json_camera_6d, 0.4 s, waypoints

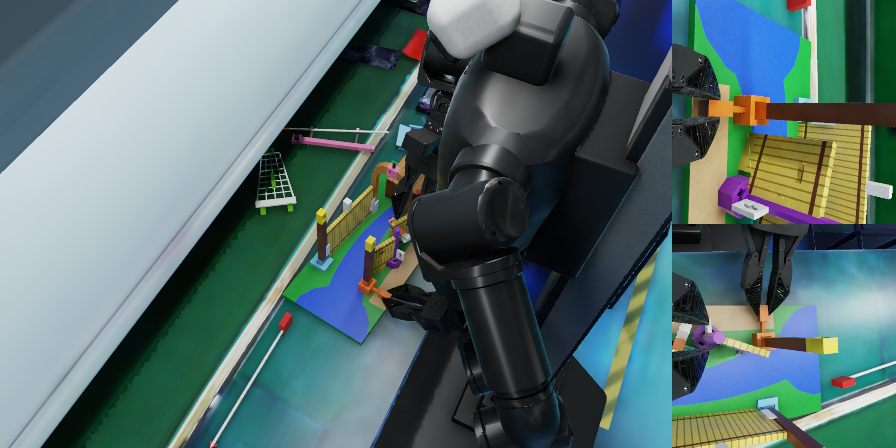R 139 -13 1343, -32 81 49, -79 -51 34, 20. L 110 154 1390, -72 -14 68, 57 -68 46, 14. Camera 1265, 0 -56 -83
{"right": {"position": [0.139, -0.013, 1.343], "rotation": [-0.525, 0.273, -0.806, -0.788, -0.513, 0.339], "gripper": 0.020}, "left": {"position": [0.110, 0.154, 1.390], "rotation": [-0.402, -0.720, -0.566, 0.569, -0.681, 0.461], "gripper": 0.014}}

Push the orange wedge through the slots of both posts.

{"right": {"position": [0.139, -0.013, 1.343], "rotation": [-0.525, 0.274, -0.805, -0.788, -0.513, 0.340], "gripper": 0.020}, "left": {"position": [0.101, 0.149, 1.393], "rotation": [-0.405, -0.717, -0.567, 0.568, -0.683, 0.459], "gripper": 0.000}}
